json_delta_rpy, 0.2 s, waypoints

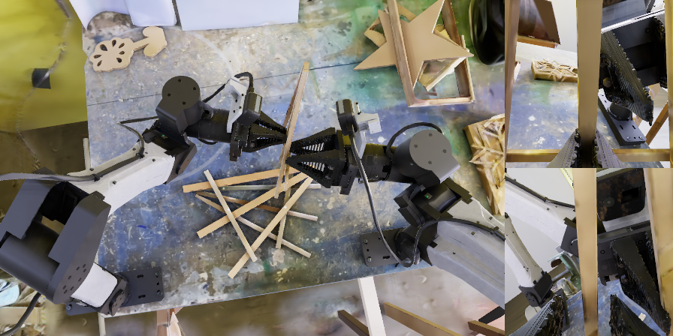R 180 -73 241, 25 97 -1, 81 -21 -55, 32. L 223 -68 200, -30 -95 -4, -92 28 27, 9. Camera 52 16 820, 20 -3 -98, -15 -99 0

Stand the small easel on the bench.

{"right": {"position": {"x": 13.5, "y": 13.2, "z": 16.8}, "rotation": {"roll": 0.9, "pitch": -3.2, "yaw": -2.7}, "grip": 0.33}, "left": {"grip": 0.00}}
